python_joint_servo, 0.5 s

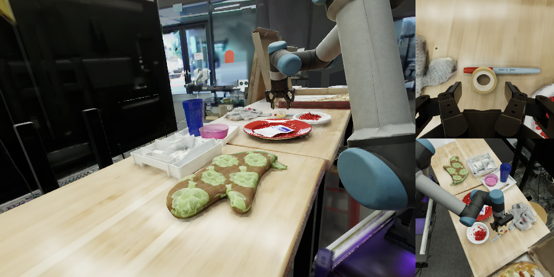R joints -209 -66 93 -133 -99 29, 642 -253 56, 16 -27 -95, -86 -51 1, 62. Camera -61 573 280, 83 -46 -33, -52 -85 -10
arm.servo_j([-3.654, -1.155, 1.629, -2.323, -1.733, 0.501])
arm.gripper.move(0.062)

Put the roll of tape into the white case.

arm.servo_j([-3.663, -1.102, 1.637, -2.377, -1.727, 0.502])
